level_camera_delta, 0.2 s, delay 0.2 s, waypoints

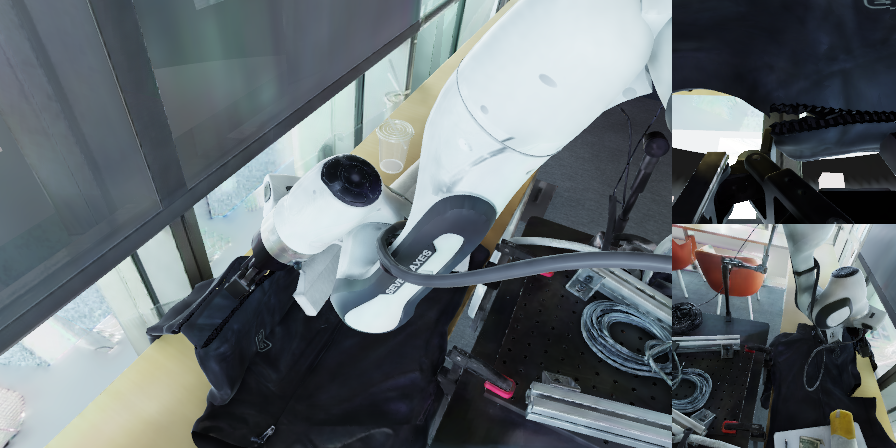R -150 600 504, -50 82 29, -49 1 -87, 77. Camera 747, 0 69 72, 100 0 0

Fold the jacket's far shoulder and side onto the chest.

R578521455500500502460
